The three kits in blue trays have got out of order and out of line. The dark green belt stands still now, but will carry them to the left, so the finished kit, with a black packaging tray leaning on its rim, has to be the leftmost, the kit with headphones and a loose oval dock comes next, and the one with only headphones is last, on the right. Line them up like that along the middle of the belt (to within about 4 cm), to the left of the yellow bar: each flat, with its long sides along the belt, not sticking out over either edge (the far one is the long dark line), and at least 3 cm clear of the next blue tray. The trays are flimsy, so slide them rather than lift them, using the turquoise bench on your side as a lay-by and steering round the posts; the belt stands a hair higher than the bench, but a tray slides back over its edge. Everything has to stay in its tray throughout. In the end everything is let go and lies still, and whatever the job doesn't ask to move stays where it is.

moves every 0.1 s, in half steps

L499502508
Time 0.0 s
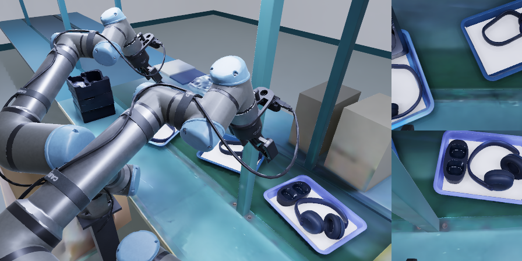C534 R543624402537589527561499420088 L459619508537588531563501423087

L497506528496498502500
L493512560490496501500
L487522591486492502500
L480534620481490504500
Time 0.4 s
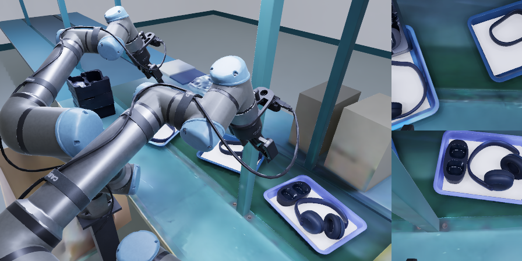C534 R543624402537589527561499420088 L457622519535590527566497425087

L471550644477490503500
L460566662475488503500
L449588673473488503500
L440608678471486503500
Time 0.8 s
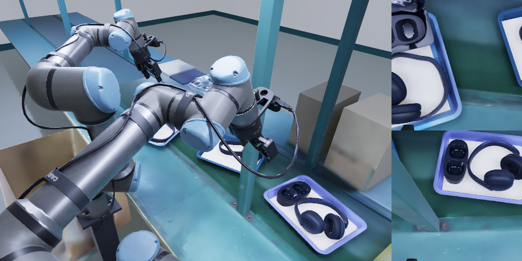C534 R543624402537589527561499420088 L451633545532593516571488430087

L428628677469486502500
L421646670470486500500
L414660659470486500500
L413670641470486498500
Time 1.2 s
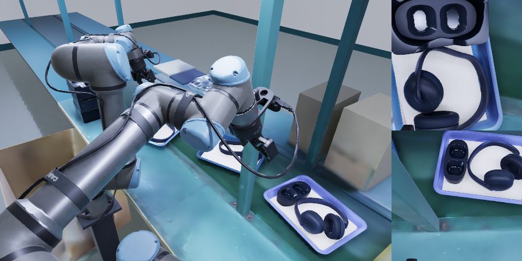C534 R543624402537589527561499420088 L435662579530595498577474442087

L413672620472488499500
L418668597476490499500
L426652576480492498500
L439630555482492498500
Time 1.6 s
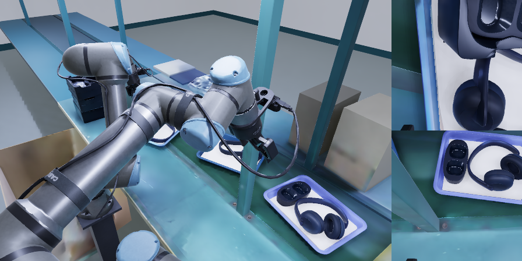C534 R543624402537589527561499420088 L422688594531594487580466451087

L455600539486494498500
L473562523492496499500
L487528510
L496508503
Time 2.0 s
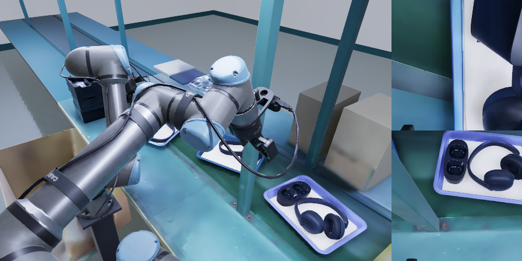C534 R543624402537589527561499420088 L416702599533593482581463455087

hold
hold
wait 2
L505512505500498500460
L509522505500498500460
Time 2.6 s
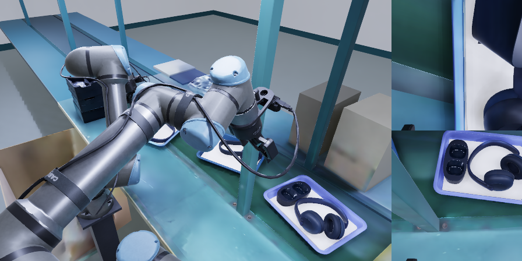C534 R543624402537589527561499420088 L416703600533593483582463456078

L513530508498498500460
L512526503498498500466
L512528501500498500481
L510526497502500500488
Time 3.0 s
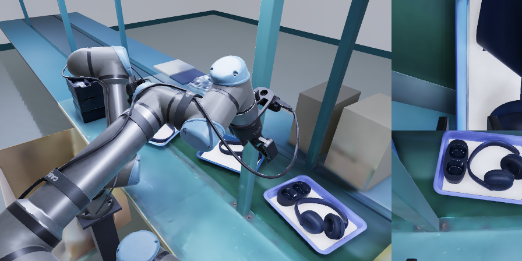C534 R543624402537589527561499420088 L418707601533593482582463457035

L511530493
L509524495
L509522495
L508520497
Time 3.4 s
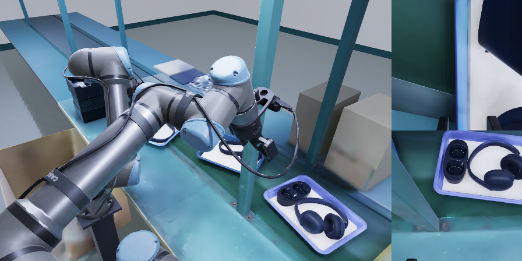C534 R543624402537589527561499420088 L420712600533593483582463456035

L509520495
L506518497
L507518495
L506516497
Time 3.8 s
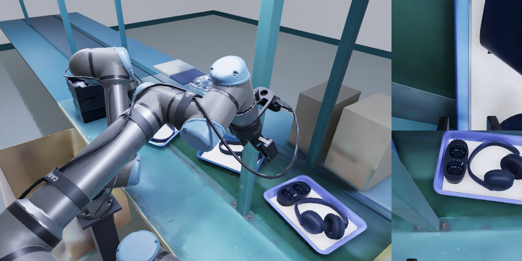C534 R543624402537589527561499420088 L421715599533593483582463456034

L504510497
L504508498
L504510497
L504512497
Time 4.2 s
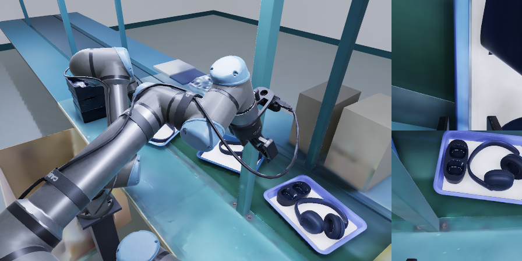C534 R543624402537589527561499420088 L421717599533593483582463456034

L504510497
L504508498
L504508498
L504508498
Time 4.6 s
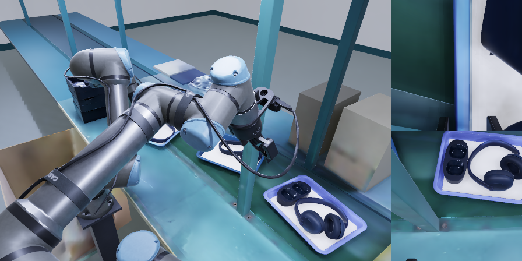C534 R543624402537589527561499420088 L422718599533593483582463456034

L504508498
L502508498
L502508498
L502506496
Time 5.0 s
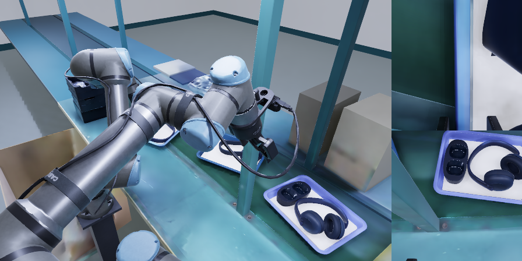C534 R543624402537589527561499420088 L422720599533593483582463456034

L502506498
L502506496
L504506498
L504506498
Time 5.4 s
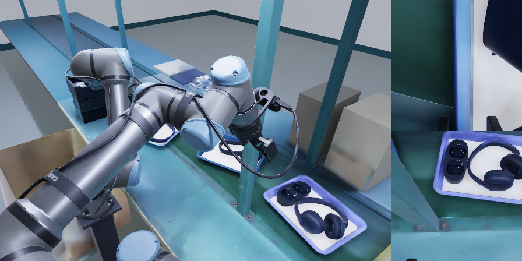C534 R543624402537589527561499420088 L422721598533593483582463456034

L504504500
L502500498498500500465
L500498498498500500465
L500496500500500500467
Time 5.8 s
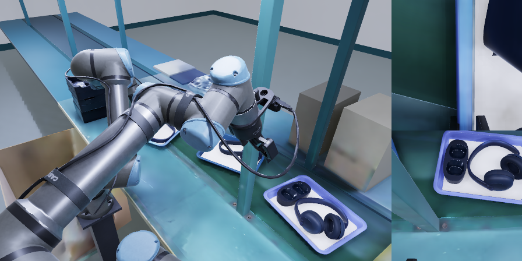C534 R543624402537589527561499420088 L423721598533593482582462457014

L500498502500500500483
L500498502502500500489
L500498500500500500489
L500498502502500500489
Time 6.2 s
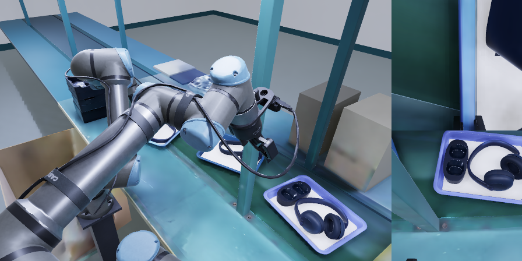C534 R543624402537589527561499420088 L423721598533593482582462456011

L500494500
L500490502
L498492502500496500490
L497494506
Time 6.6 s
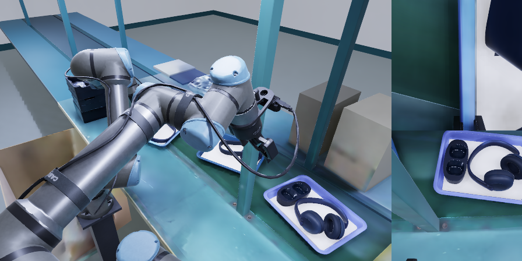C534 R543624402537589527561499420088 L423720598533593482582462457011

L495496511500490500490
L492496515500488500490
L487500521500480500490
L485500526500476500490
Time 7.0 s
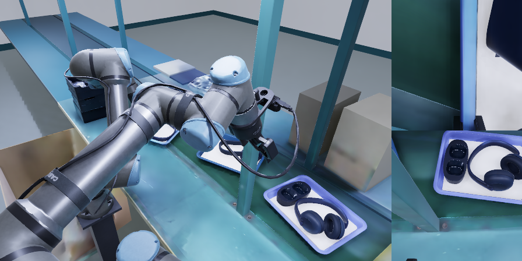C534 R543624402537589527561499420088 L421719601535593485586462465011

L484500530500474500490
L484500530500476500490
L484500530500476500490
L486500531500474500490
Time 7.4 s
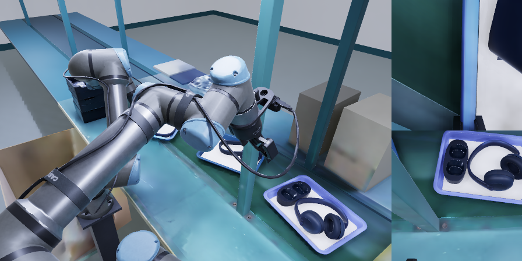C534 R543624402537589527561499420088 L418719606536593491590462479011

L486500533500474500490
L488502533500474500490
L488500531500476500490
L490500531500474500490
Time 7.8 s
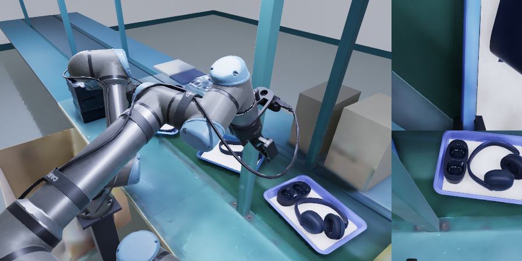C534 R543624402537589527561499420088 L417720611537593496592462492011

L490500533500474500490
L490500531500474500490
L490500531500474500490
L492500531502474500490
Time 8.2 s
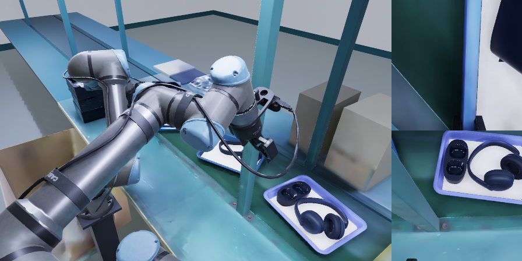C534 R543624402537589527561499420088 L415719617537593503592463509012

L494502532502476500490
L496500532500476500490
L496502532498474500490
L496500532500474500490
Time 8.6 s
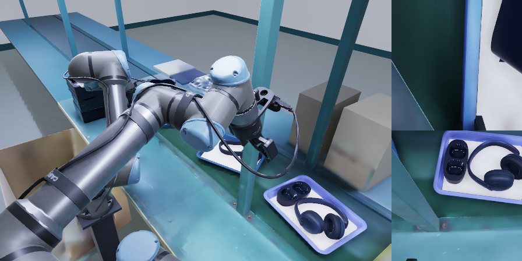C534 R543624402537589527561499420088 L414719623536593509590463523012

L498500530500476500490
L500500532500474500490
L502502531500476500490
L502502531500476500490
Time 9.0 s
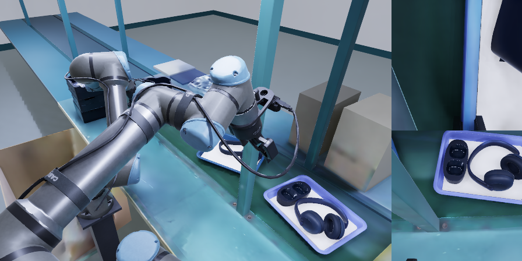C534 R543624402537589527561499420088 L414719628534593514585463537012

L502500531500476500490
L502500532500474500490
L504500531500474500490
L506500533500476500490
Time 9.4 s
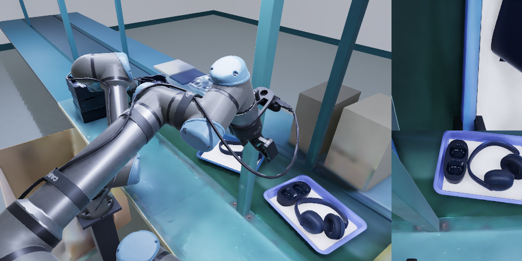C534 R543624402537589527561499420088 L414719634532593520578463550012

L506500533500476500490
L507500529500480500490
L505502523500482500490
L504502519500486500490
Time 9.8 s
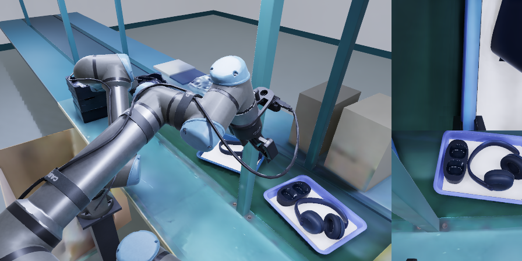C534 R543624402537589527561499420088 L416719639529593523571463559012

L502502514500488502490
L503502510500492502490
L503504508
L501504506502498500523
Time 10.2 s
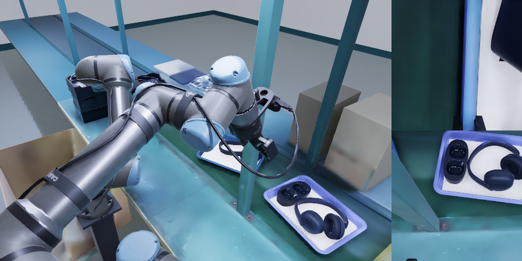C534 R543624402537589527561499420088 L416720640527593525569463563012

L500504504500498500523
L500502500500500500523
L498500498500500500513
L497492496
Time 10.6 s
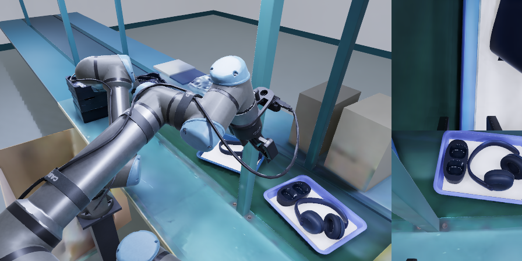C534 R543624402537589527561499420088 L416720641527593525569463563034

L495484493
L493472493
L493470491
L491468491
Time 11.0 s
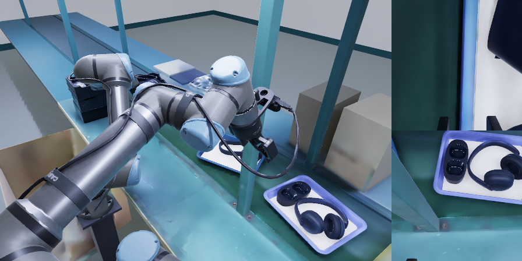C534 R543624402537589527561499420088 L415716640527593525568463563034

L491470491
L489468491
L491468491
L495480493
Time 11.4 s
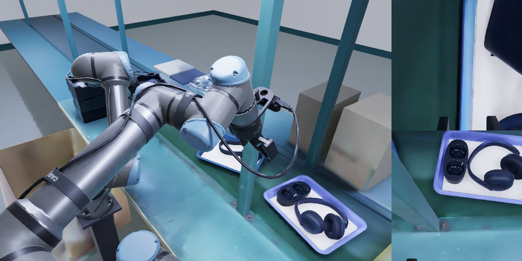C534 R543624402537589527561499420088 L413711638527593525568463563034

L498492496
hold
hold
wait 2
L512484481
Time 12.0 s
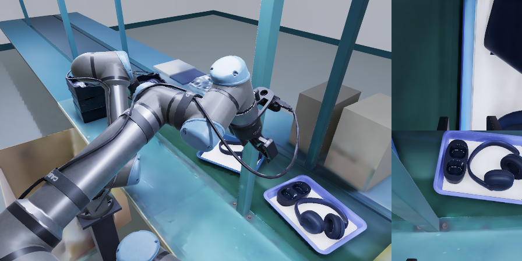C534 R543624402537589527561499420088 L413710637527593525568463563034

L544452433496498500500
L583418365494496501500
L608402305494496503500
L607410279495496505500
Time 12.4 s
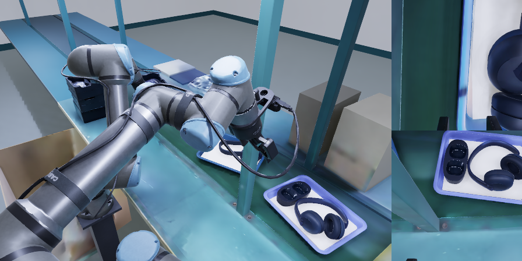C534 R543624402537589527561499420088 L425698617526594523567465565034

L589434293495496505500
L556462356496496503500
L524486430
L506498483
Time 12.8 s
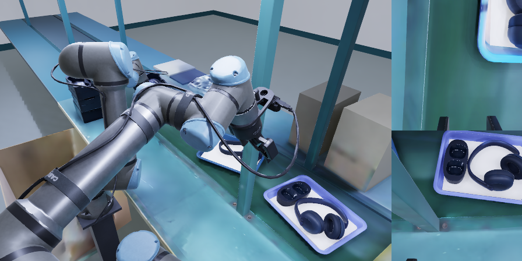C534 R543624402537589527561499420088 L437689589524595522567468567034

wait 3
L506502497
L527504491
L559508479498498502500
L591512467498496504500
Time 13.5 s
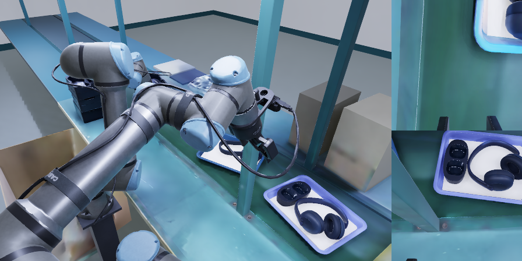C534 R543624402537589527561499420088 L442689587523595521567468567034

L619518452495494505500
L639522436495492505500
L657524418495492505500
L667524399497490506500
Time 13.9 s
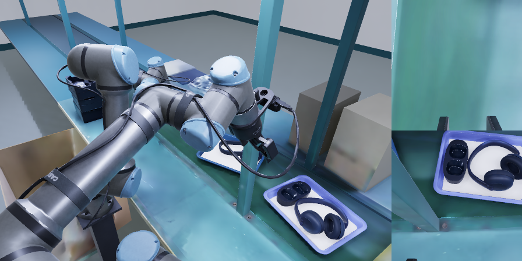C534 R543624402537589527561499420088 L469693574519596520564473572034

L673524384499490506500
L673524366502488504500
L669522351504488502500
L661522336504488502500
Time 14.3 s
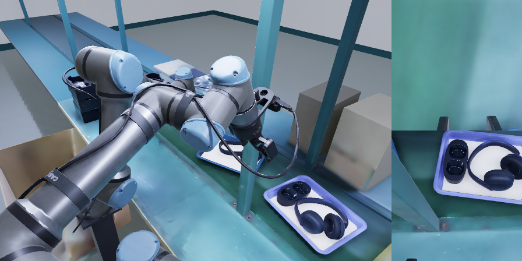C534 R543624402537589527561499420088 L501697549515596522559473576034

L650520327504488500500
L634518321506488499500
L616516321507488495500
L600514325507490495500
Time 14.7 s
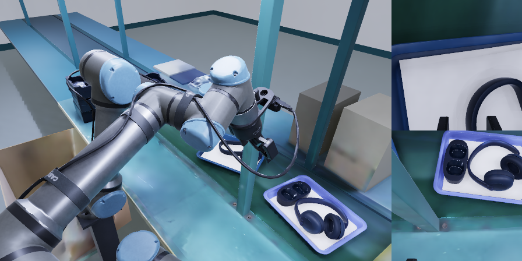C534 R543624402537589527561499420088 L525700517514595527553470579034

L583512333507490493500
L567510345507492493500
L551508363505492493500
L535506389503494494500
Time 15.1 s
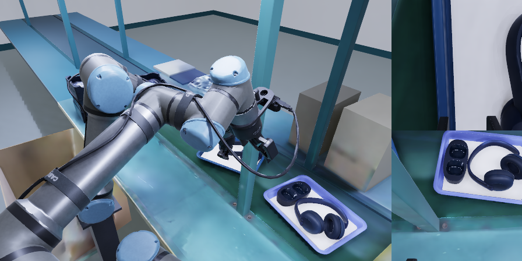C534 R543624402537589527561499420088 L537701490517593531547464580034

L524504416502496496500
L514504449
L507504479
L500502496
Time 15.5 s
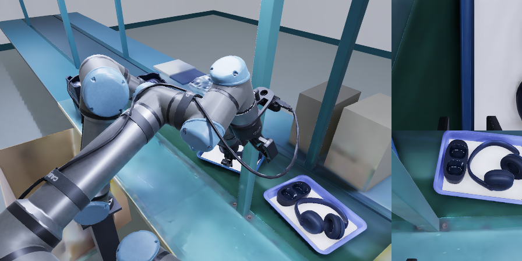C534 R543624402537589527561499420088 L539701481518593532546463581034

hold
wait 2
R508506501498500504500
R528524505493500511500
R555550509487500521500
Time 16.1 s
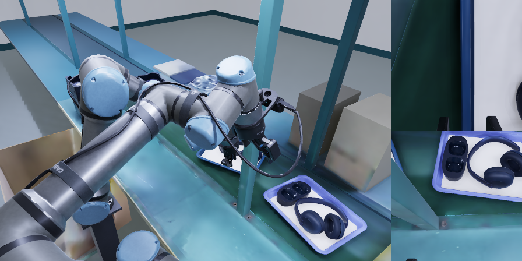C534 R546627402533591525561500420088 L539701481518593532546463581034

R584578504486500533500
R605600495487502539500
R615612480493504541500
R610614469499504540500
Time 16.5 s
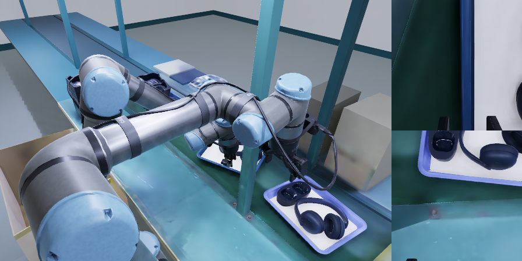C534 R564645401511598518559509419088 L539701481518593532546463581034

R595598463504504533500
R564568471504502521500
R528530485501502508500
R506506497
